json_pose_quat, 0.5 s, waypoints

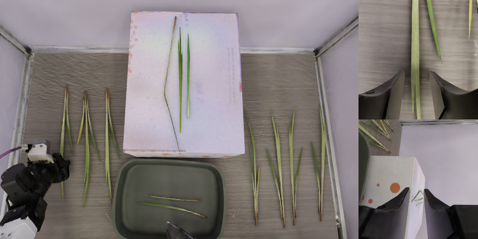R 165 9 274, 50 85 -15, 14 9 99, 21. L 328 391 24, 70 4 -71, 6 -100 1, 38. Camera 298 -5 851, 21 -2 -98, -1 -100 2
{"right": {"position": [0.165, 0.009, 0.274], "rotation": [0.147, 0.229, 0.723, 0.635], "gripper": 0.021}, "left": {"position": [0.328, 0.391, 0.024], "rotation": [0.008, -0.925, -0.029, -0.379], "gripper": 0.038}}

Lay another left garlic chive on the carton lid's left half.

{"right": {"gripper": 0.022}, "left": {"position": [0.329, 0.390, 0.022], "rotation": [0.009, -0.926, -0.037, -0.376]}}
